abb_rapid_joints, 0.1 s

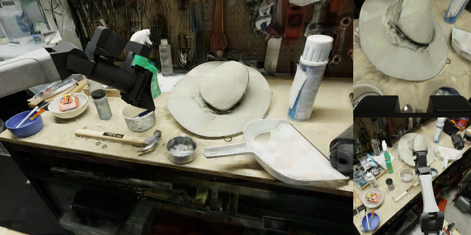R joints -38 132 134 -42 5 -3, 460 -383 121, 55 -54 -64, -64 -77 9, 8. Camera -35 -620 468, 77 25 -58, 26 -96 -8
MoveAbsJ [-38.3,132.0,133.7,-41.5,4.5,-3.1], vmax, fine, tool0;
g_MoveTo 7.8;

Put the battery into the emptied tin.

MoveAbsJ [-42.1,129.0,130.7,-38.8,2.2,-1.1], vmax, fine, tool0;
g_MoveTo 0.0;
